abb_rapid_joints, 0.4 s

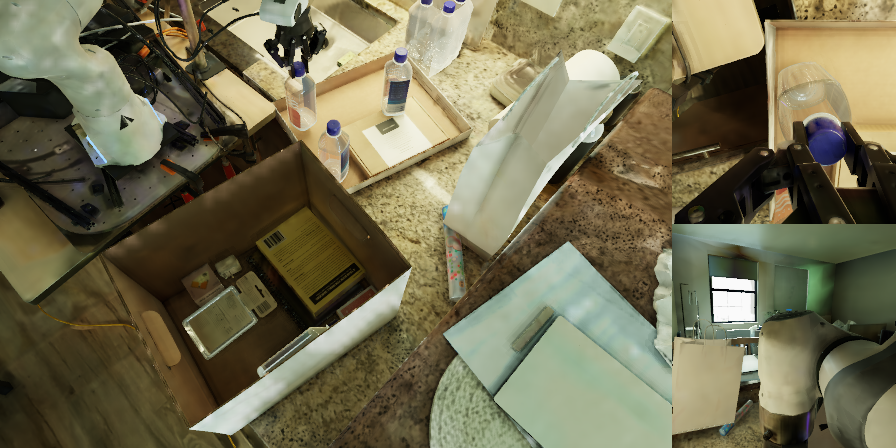R joints 28 -7 35 -156 6 150 77, 189 347 192, 1 -2 -100, 31 95 -1, 30. Camera 756 -140 883, -31 33 -89, 74 68 -1
MoveAbsJ [27.8,-6.7,35.1,-156.2,5.6,150.2,76.5], vmax, fine, tool0;
g_MoveTo 30.1;

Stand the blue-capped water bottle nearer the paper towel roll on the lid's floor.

MoveAbsJ [27.1,-1.8,35.5,-154.8,1.3,153.3,79.6], vmax, fine, tool0;
g_MoveTo 14.9;
